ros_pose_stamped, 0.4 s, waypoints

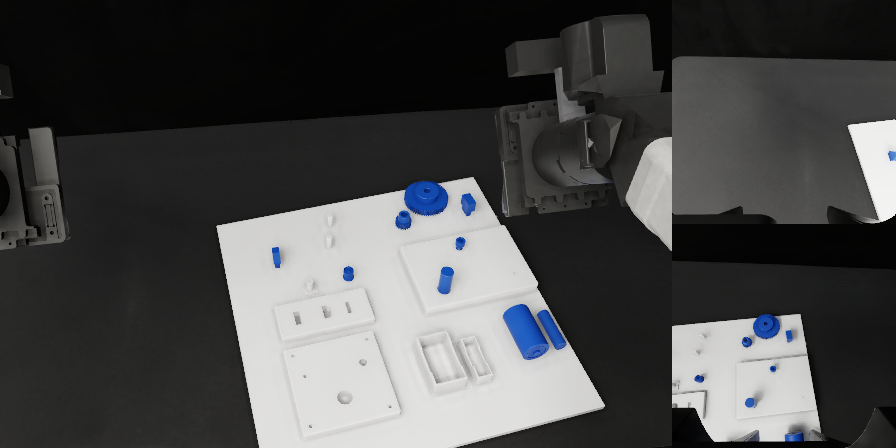R 329 -253 203, 69 1 -72, 2 -100 0, 44. L 342 251 218, 74 -1 -67, 1 -100 2, 74. Camera -126 4 706, 67 -8 -74, -13 -99 0
right_pose: {position: {x: 0.3293, y: -0.2528, z: 0.2028}, orientation: {x: -0.928, y: -0.011, z: -0.372, w: 0.002}}
right_gripper: {position: 0.0439}
left_pose: {position: {x: 0.3421, y: 0.2511, z: 0.2177}, orientation: {x: 0.914, y: 0.006, z: 0.406, w: 0.006}}
left_gripper: {position: 0.0738}

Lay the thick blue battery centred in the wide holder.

right_pose: {position: {x: 0.2890, y: -0.2721, z: 0.0860}, orientation: {x: -0.991, y: -0.064, z: -0.118, w: 0.009}}
right_gripper: {position: 0.0429}
